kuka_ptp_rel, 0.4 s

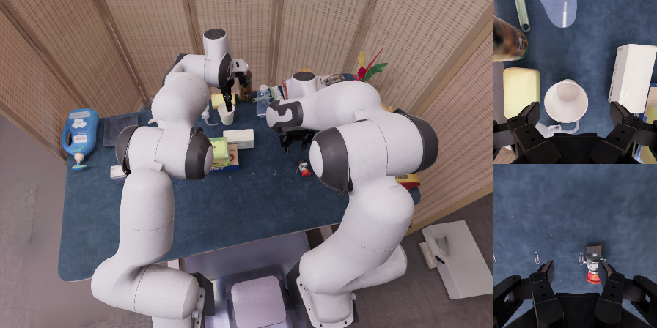R joints 4 14 -2 -131 1 132 -47, 475 -227 103, -22 0 -98, 6 -100 -1, 54. L joints -18 43 1 -76 -5 120 26, 703 15 148, -1 -6 -100, -100 -7 2, 85. Camera -83 4 1101, 46 -3 -89, -10 -99 -2

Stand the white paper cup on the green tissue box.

R: PTP_REL {A1 -0.55, A2 0.04, A3 -0.20, A4 -0.45, A5 -1.36, A6 0.55, A7 -3.46}
R: GRIP(54.3)
L: PTP_REL {A1 -0.01, A2 1.27, A3 -0.01, A4 0.71, A5 -0.08, A6 0.37, A7 0.19}
L: GRIP(84.8)
